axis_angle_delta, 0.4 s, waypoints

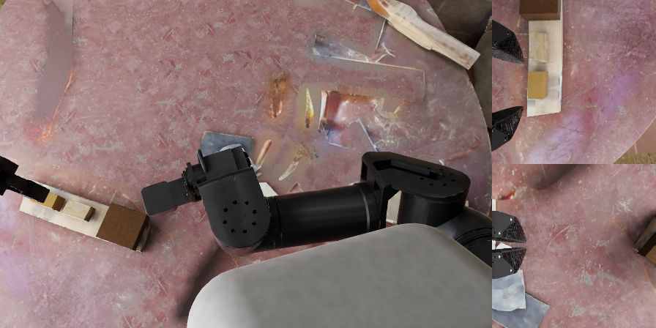R 333 93 36, 9 3 -100, 94 31 10, 5. L 329 462 114, 0 0 -100, 33 94 0, 58. Camera 139 49 854, 31 0 -95, -1 -100 0

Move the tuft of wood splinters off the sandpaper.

right position: 2.8 -1.7 0.6; rotation: 0.41 0.45 -0.79 8.8; gripper: 2.0
left position: 0.0 0.0 0.0; rotation: -0.33 -0.88 0.35 0.1; gripper: 5.9
